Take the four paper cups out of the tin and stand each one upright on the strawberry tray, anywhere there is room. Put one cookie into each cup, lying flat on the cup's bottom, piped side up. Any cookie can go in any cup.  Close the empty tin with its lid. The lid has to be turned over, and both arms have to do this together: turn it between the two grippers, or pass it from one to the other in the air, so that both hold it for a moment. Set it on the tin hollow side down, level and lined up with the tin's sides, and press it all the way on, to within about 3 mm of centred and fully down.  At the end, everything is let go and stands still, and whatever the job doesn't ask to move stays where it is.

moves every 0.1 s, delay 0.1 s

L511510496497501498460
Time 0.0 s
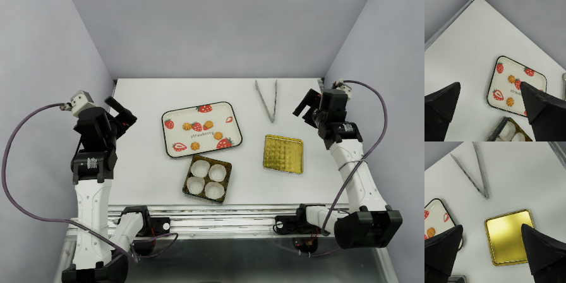C560 R588673383517556581587530461084 L421653362471540587578457545083

L523519493495502497460
L531526490493502496460
L530530487492500496475
L525529486492496496480
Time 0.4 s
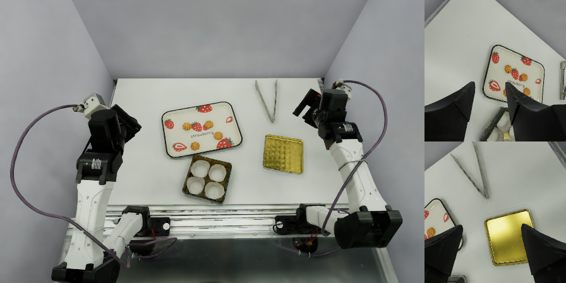C560 R588673383517556581587530461084 L430659361479545587580457541034

L522529486492495496491
L523529486492495496500
L522530487492494496500
L522530488491494497500
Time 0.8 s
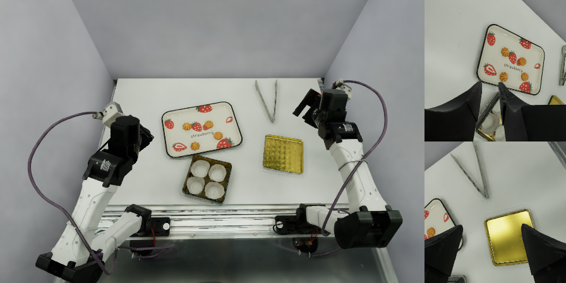C560 R588673383517556581587530461084 L442667357485553584580456542020

L523532489491494497500
L523532489491494497500
L522532489492495497500
L523531489492495497500
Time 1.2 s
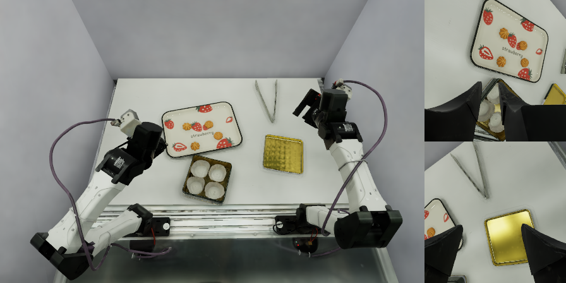C560 R588673383517556581587530461084 L453676354489561578578457544020

L524530489492495497500
L525529490492496498500
L525529490493496497500
L525529489493496497500
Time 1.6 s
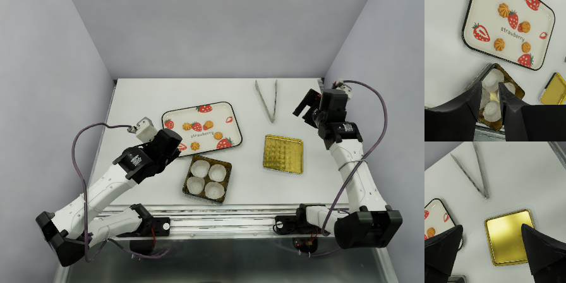C560 R588673383517556581587530461084 L463685350494569572577457547020

L526528489494497497500
L529527490494498496500
L531528490493498495500
L533526491494499493500
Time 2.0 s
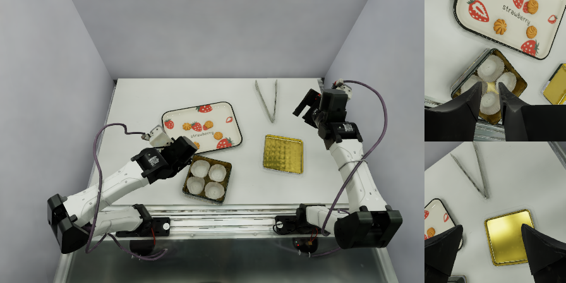C560 R588673383517556581587530461084 L472694346496575566576459550020

L536526490493500493500
L537527490493500493500
L536526491493500493500
L526520493495500495500
